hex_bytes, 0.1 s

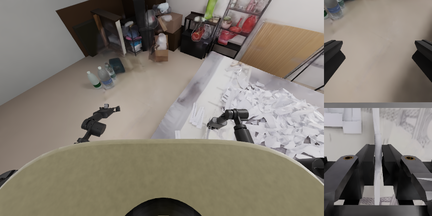R 417 880 348, 12 98 15, 94 -6 -34, 8. L -406 761 484, -1 67 74, 100 0 1, 78. Base. Camera 1046, 0 85 53, 100 0 0

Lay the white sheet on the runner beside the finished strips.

93C92388281382C820FFF800800800800800800000800800800
